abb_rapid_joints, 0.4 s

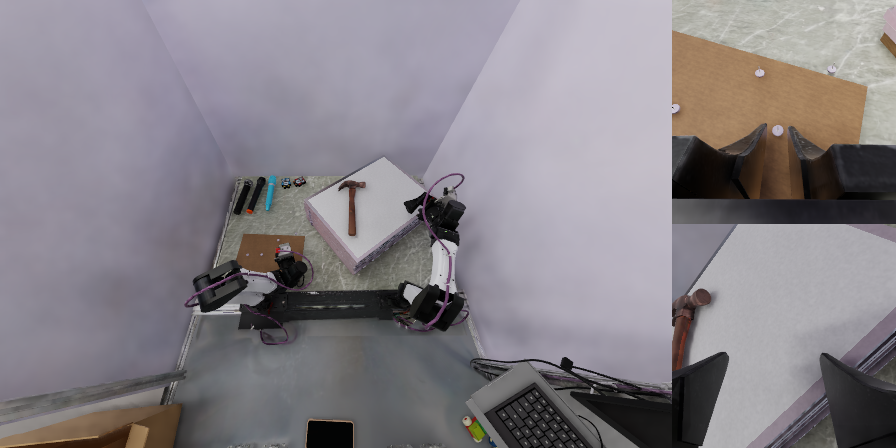R joints -24 62 51 -12 -31 21, 341 -351 252, 93 15 -33, -4 -85 -52, 87. L joints -59 73 5 24 -71 -42, 222 227 38, 93 28 -23, 29 -96 -1, 20. Camera -170 18 977, 51 -3 -86, -2 -100 3
T_ROB_R: MoveAbsJ [-24.4,62.2,51.3,-12.2,-31.2,20.9], vmax, fine, tool0;
T_ROB_R: g_MoveTo 86.6;
T_ROB_L: MoveAbsJ [-59.1,73.2,4.5,24.4,-70.9,-41.8], vmax, fine, tool0;
T_ROB_L: g_MoveTo 19.8;

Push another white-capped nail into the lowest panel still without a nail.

T_ROB_L: MoveAbsJ [-57.2,79.4,3.3,35.5,-69.4,-38.2], vmax, fine, tool0;
T_ROB_L: g_MoveTo 18.9;
